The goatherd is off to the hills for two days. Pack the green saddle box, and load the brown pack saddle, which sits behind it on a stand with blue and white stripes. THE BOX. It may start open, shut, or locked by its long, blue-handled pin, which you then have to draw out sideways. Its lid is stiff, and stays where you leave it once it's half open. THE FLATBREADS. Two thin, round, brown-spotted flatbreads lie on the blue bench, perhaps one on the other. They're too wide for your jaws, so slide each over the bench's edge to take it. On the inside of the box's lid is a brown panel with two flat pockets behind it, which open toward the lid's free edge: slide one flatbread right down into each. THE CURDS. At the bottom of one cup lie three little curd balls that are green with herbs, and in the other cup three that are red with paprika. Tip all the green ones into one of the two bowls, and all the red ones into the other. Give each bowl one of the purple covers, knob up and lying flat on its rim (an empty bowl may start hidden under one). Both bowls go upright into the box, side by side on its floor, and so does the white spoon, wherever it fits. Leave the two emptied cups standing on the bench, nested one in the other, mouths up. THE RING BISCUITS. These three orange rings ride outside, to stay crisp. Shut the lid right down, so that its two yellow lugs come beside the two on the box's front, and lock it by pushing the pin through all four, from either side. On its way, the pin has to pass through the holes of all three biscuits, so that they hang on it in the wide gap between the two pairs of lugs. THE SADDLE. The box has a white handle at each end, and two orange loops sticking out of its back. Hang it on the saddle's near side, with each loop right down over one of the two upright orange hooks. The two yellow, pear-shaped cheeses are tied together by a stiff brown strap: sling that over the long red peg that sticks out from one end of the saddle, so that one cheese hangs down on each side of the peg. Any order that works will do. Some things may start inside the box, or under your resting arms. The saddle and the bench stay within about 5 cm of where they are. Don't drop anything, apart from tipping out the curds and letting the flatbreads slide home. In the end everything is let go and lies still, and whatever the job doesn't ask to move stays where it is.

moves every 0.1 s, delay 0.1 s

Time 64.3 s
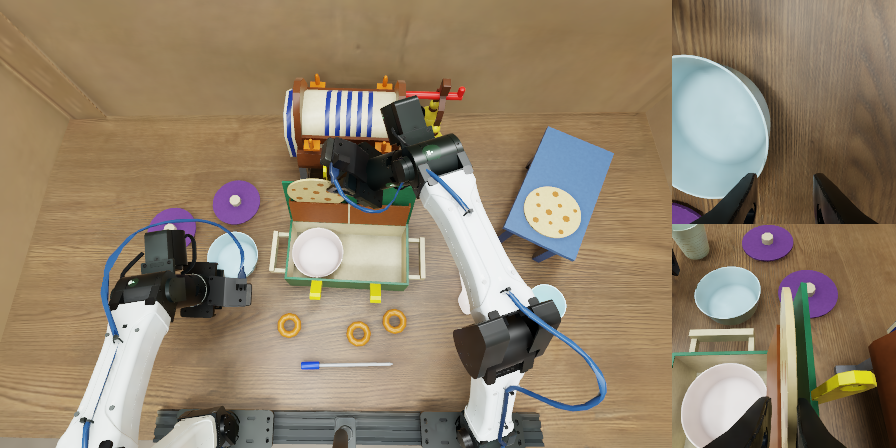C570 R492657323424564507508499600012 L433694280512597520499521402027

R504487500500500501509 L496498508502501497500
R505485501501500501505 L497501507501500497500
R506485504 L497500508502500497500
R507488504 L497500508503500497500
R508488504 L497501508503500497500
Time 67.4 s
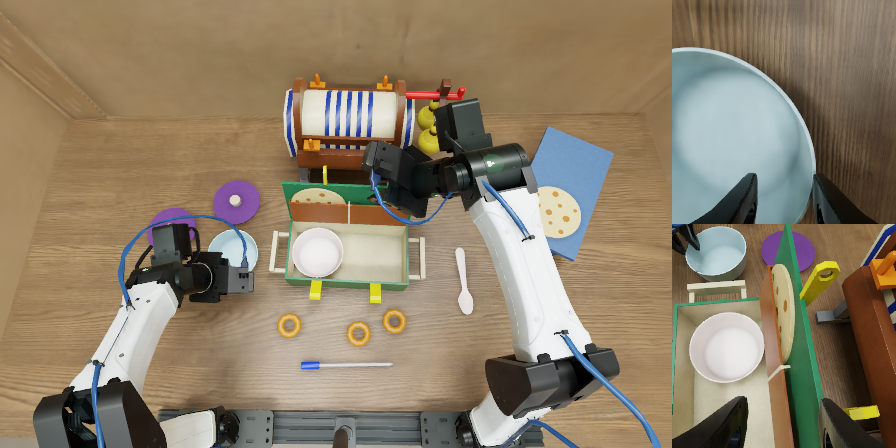C570 R512650318434573519519492598037 L432706290516595526499527404027

R546507491509510484500 L504515489494499500500
R547508490510510484508 L504513491495499500500
R547509489510510483508 L504513491495499500500
R547510489509510483500 L504513491495499500500
R547511490509510483508 L503510492496499500500
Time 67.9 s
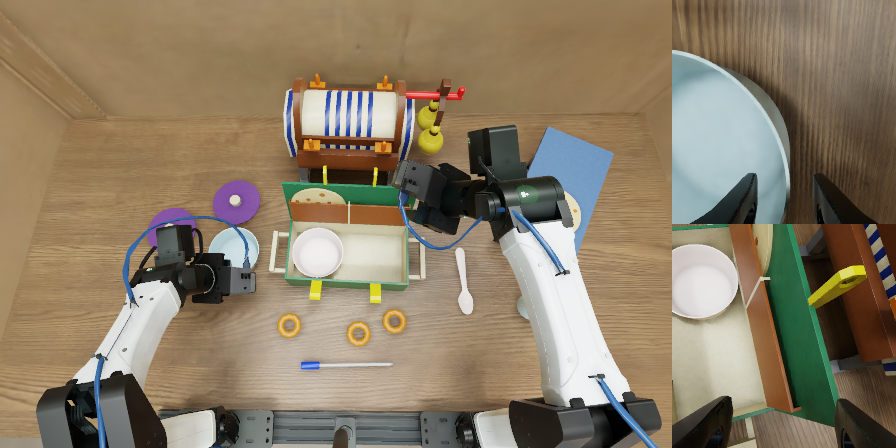C570 R529655315450580533528479594049 L433708289516596524500525403027

R548513490509510483508 L502506495
R547513489508510483500 L501502498
R547513489508510483507
R548512490508510483507
R548513489508510483500
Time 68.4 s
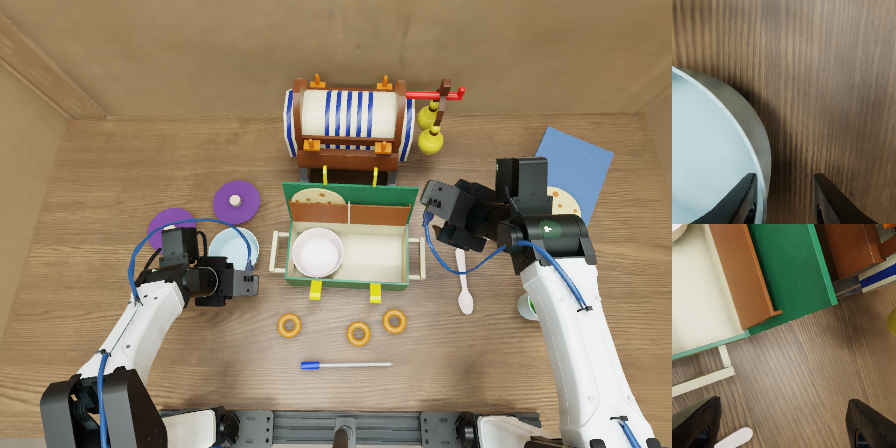C570 R546661313469583546534465587061 L433710287516596522501522402027

R548513489508510483508
R548513488508510482508
R548512488507510482500
R548512487507511482508
R549513487507511482508
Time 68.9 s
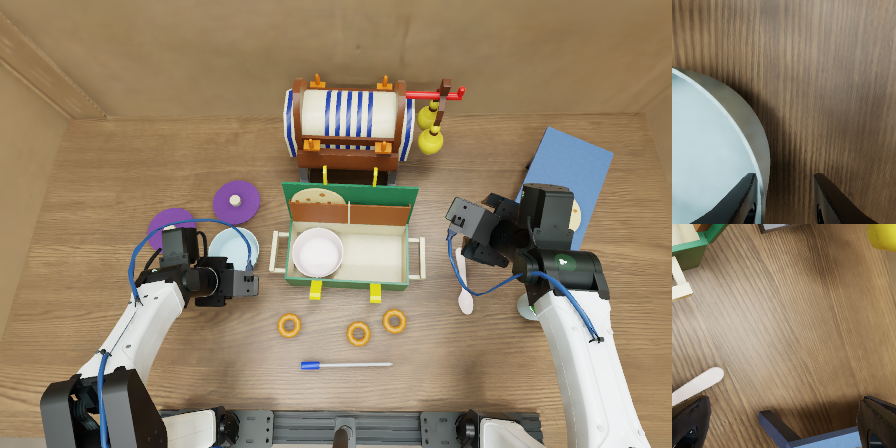C570 R563668310490582557537450578072 L433710287516596522501522402027

R548513486507511483500
R548513486506511483508
R547513485506511483508
R546512485505511483500
R543515485504510484507
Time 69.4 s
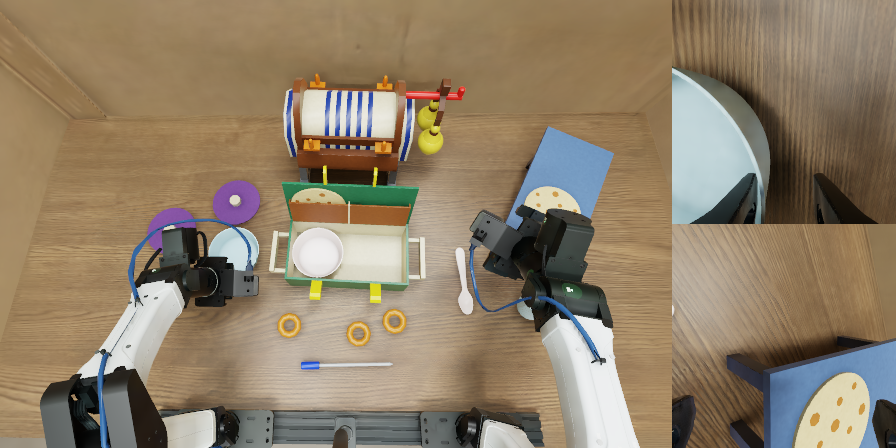C570 R580674308511575565536436568085 L433710287516596522500522402027

R539515487503509486507
R533515487501508488500
R527512488501507489500
R521510490500506491500
R517510493500505493500
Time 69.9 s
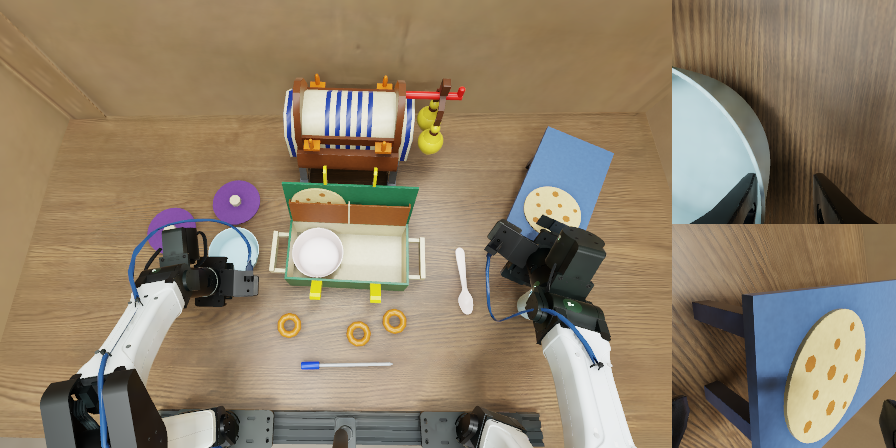C570 R593679306526568568533427560091 L433710287516596522500522402027

R514509497500505494500
R512511498499504496500
R511511497499504496500
R511510497500504496500
R510510497500504496500
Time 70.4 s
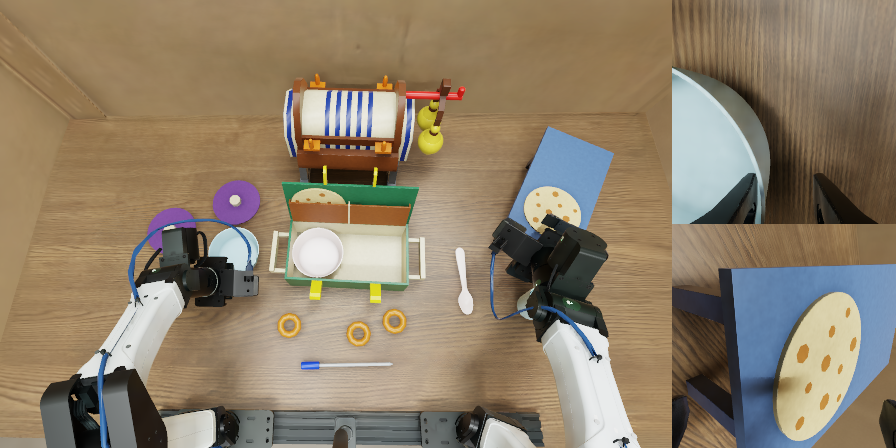C570 R597680308531565570531424557091 L433710287516596522500522402027

R511510496499504497500
R509509495498504497500
R506507494498504497500
R505505494499503497500
R504503494499503497500
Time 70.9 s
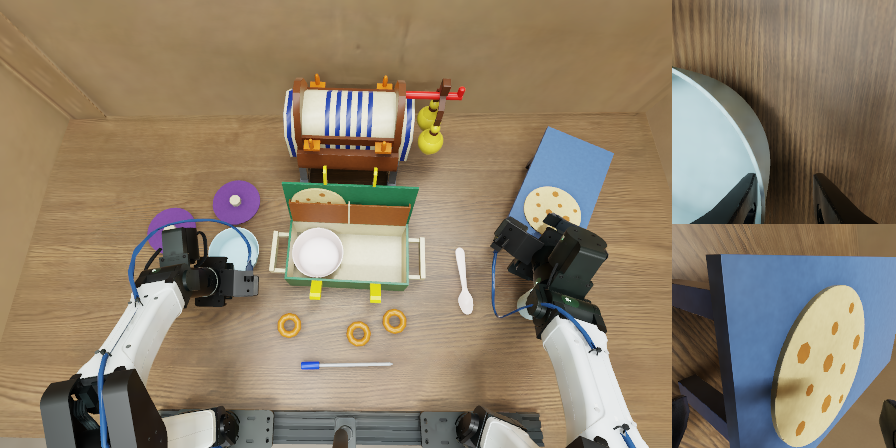C570 R598682309532564570530423557091 L433710287516596522500522402027

R504504493499503498500
R504505493499503498500
R503504494499503498500
R502501496
R501498498
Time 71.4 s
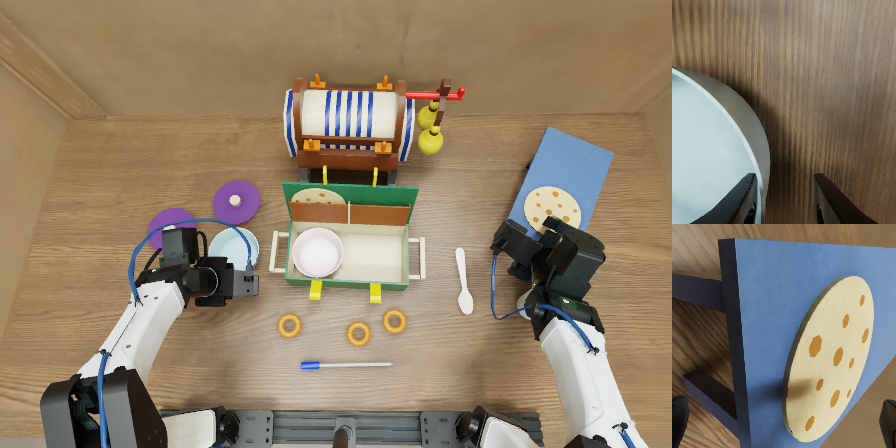C570 R599683308534565568530424557091 L433710287516596522500522402027

R500497499
R499497500
R499497500
R499497500
R499497501
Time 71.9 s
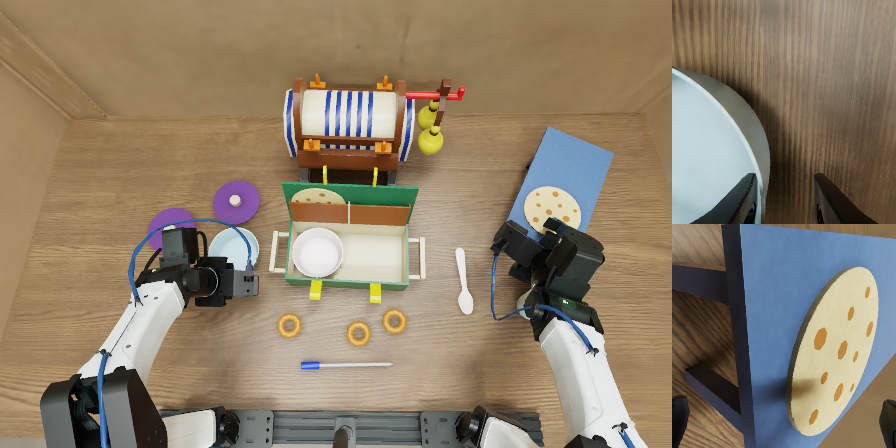C570 R600683307536565567530424557091 L433710287516596522500522402027

R500498501
hold
hold
R503506510 L495486503502500501500
R508513519 L490472505505499501500
R509520521 L487464509507498501500
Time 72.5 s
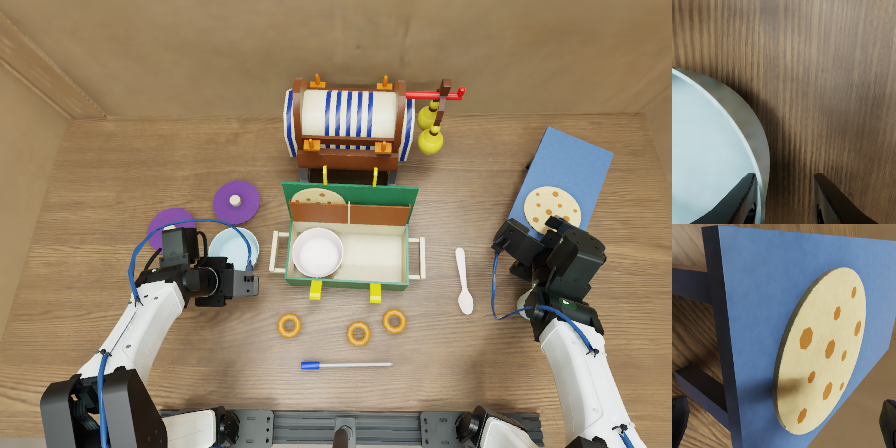C570 R600683309536563569530422555091 L433709286516597521500521402027

R509525521 L489458510506499501500
R510521522 L492459505501500500500
R508523517 L495470504
R505527510 L494479509504500501500
R502520505 L494485508505500501500
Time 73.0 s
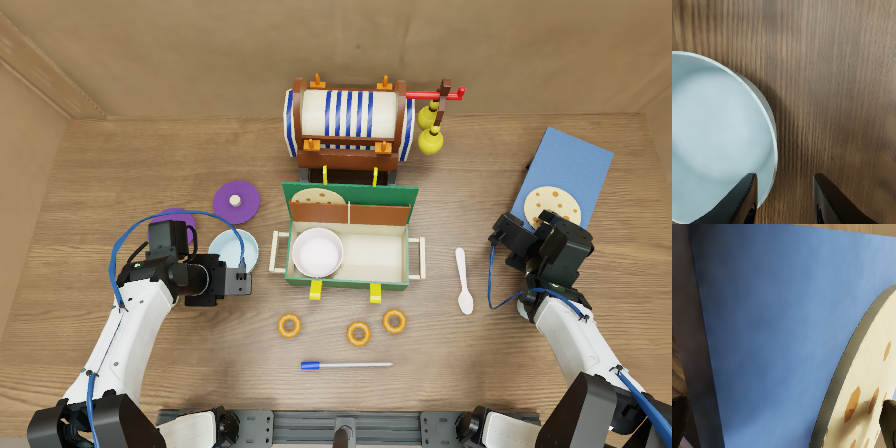C570 R603692316537563569530422555091 L432700285516597518501518402027

R501517499497499501500 L495486507504500501500
R500515497496499502500 L495486507504500501500
R500515497496499502500 L494486508505500501500
R496514491496499502500 L495489506504500501500
R491515485496498502500 L497493503
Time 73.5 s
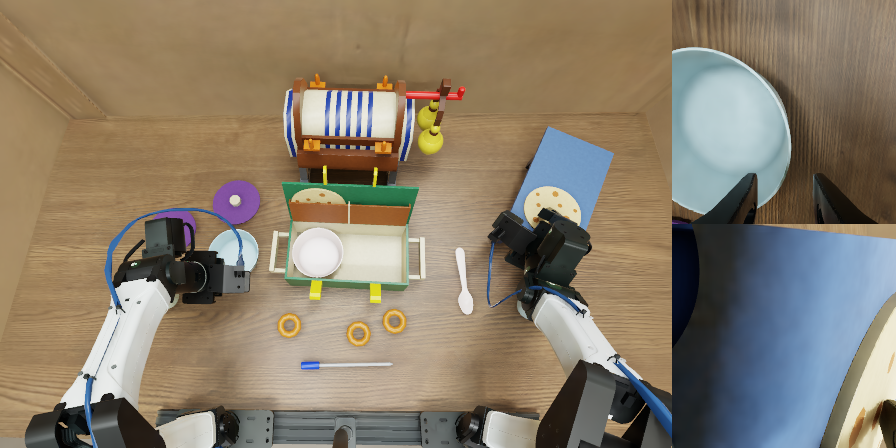C570 R604693317537561570529421554091 L432698287516597520500521402027

R488514478496499501500 L499497501
R485514474495499502500
R486514474495499502500
R484514475495499502500
R484514474495499502500
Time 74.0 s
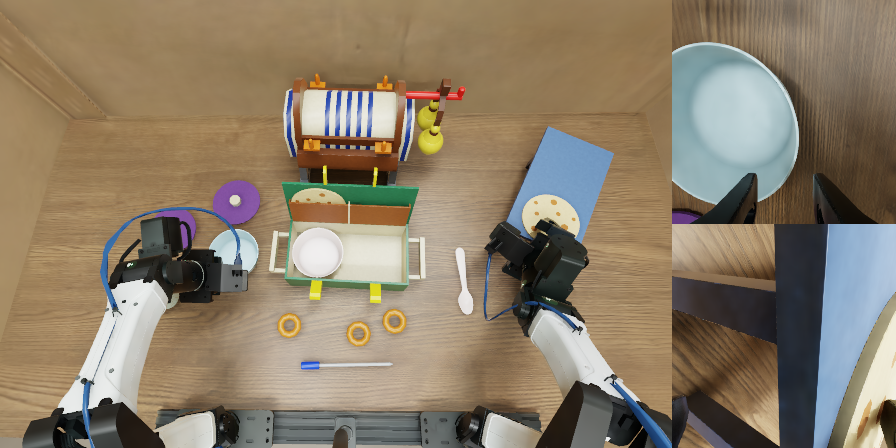C570 R601693310537560571529420553092 L431697287515596522500522402027

R483514474495499502500
R487506481495499502500
R491501487495499502500
R494496493497500502500
R495497497
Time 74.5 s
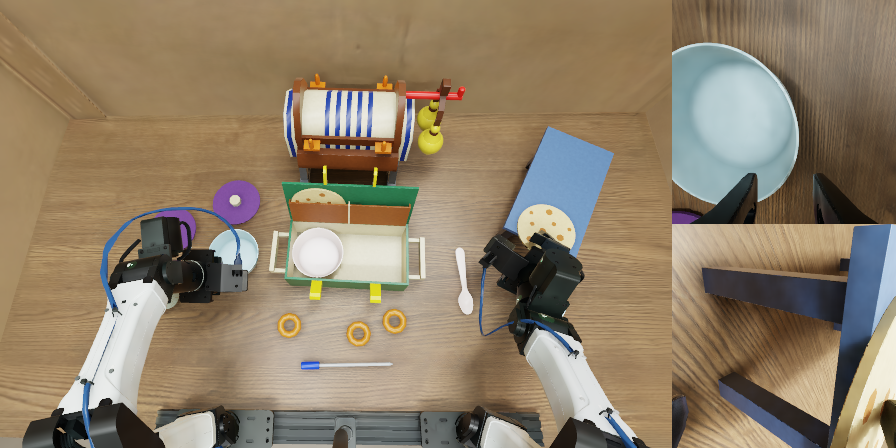C570 R598693303536563569529422556092 L431697287515596522500522402027

R496494500
R497491501
R497488502
R498485505
R498483506
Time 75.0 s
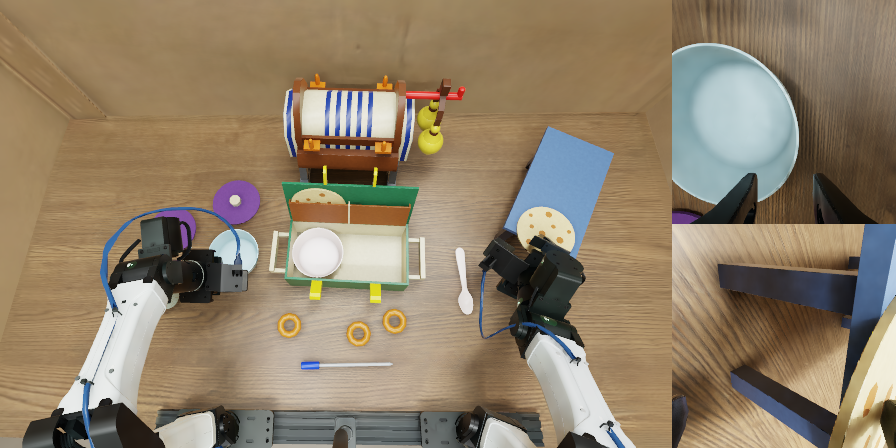C570 R597693301535565567530424558092 L431697287515596522500522402027

R499481507
R499482508503499499500
R499482510504499499500
R499484509504499499500
R499485509503499499500
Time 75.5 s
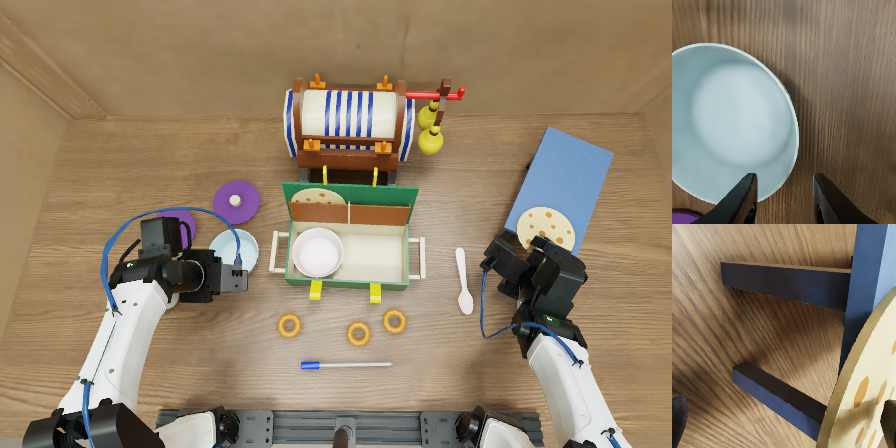C570 R597692301535566566531425559092 L431697287515596522500522402027

R499485509503499499500
R499485509503499499500
R499488507503500499500
R499494503
R500498501
hold
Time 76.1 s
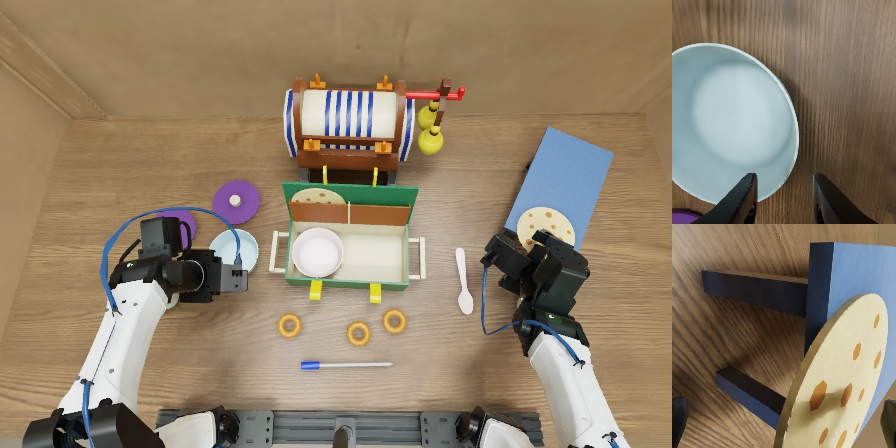C570 R596688303535564568529423557092 L431697287515596522500522402027

hold
hold
hold
hold
R497504497503499499489 L504514498498500499500
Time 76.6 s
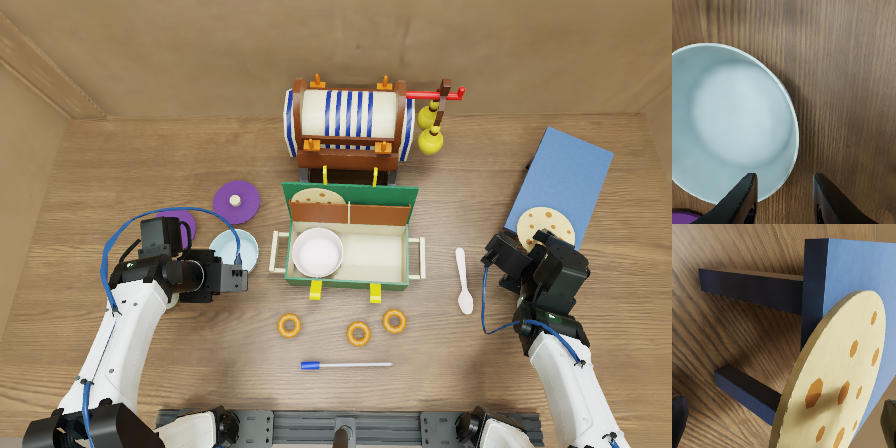C570 R596688303536564568530423557092 L431697287515596522500522402027

R495507494505498497488 L508528495497501499500
R493514489505498497494 L513542490494502498500
R493521486 L513541484491502498500
R497519489503499496487 L511536492494501498500
R499514492509499493487 L507529504499500500500
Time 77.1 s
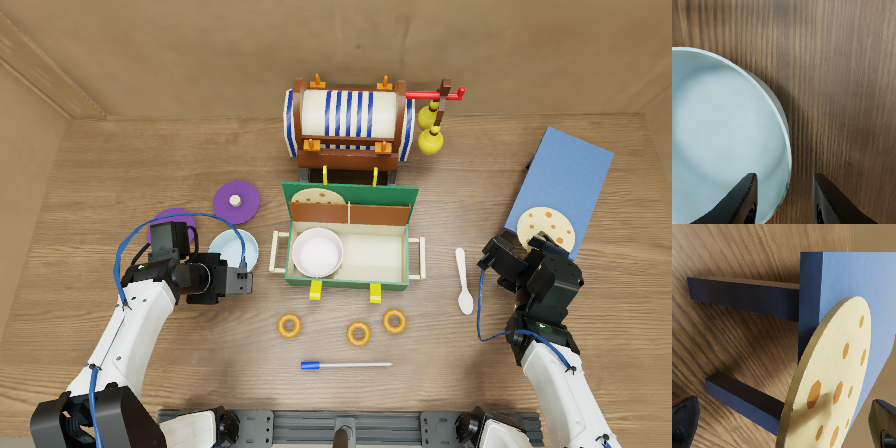C570 R595687303537555575526416548077 L432703288516596522499522403027

R500516491510499491481 L506525501
R499522489508499491487 L508522491494500499500
R502522488507499490481 L507518489494500499500
R504521488507500490486 L507517490495500499500
R504517489502501493468 L507517489495500499500
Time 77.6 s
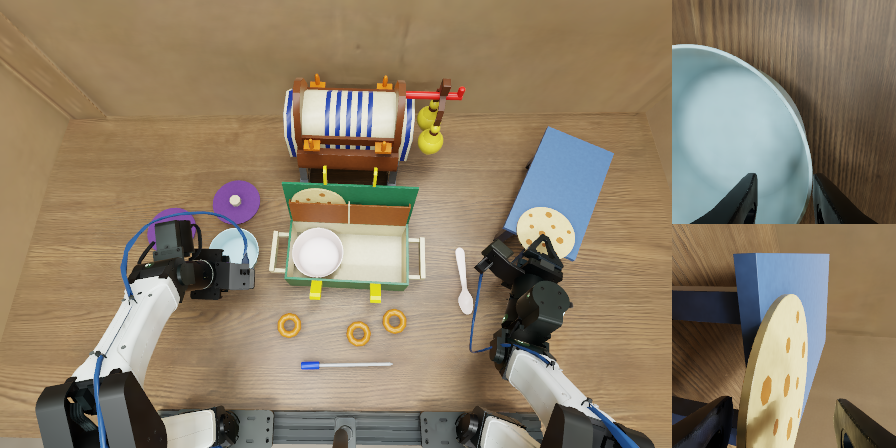C570 R596682305542524587514403520046 L432706291515596525499526403027

R503516490497501496474 L507517489495500499500
R504507492498501497488 L506513491495500499500
R504504493499501497500 L503507496
R504505494498501498500 L501503499
R504505494498501498500
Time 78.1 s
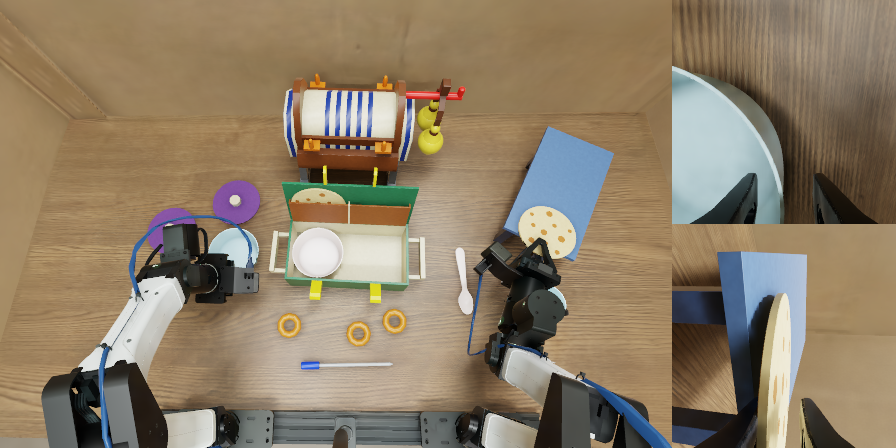C570 R596682305543517589510401514017 L434710289516596521500521402027

R505503495499501498500
R505500495500501497500
R505501496500501497500
R504503496
R504506495498501498500
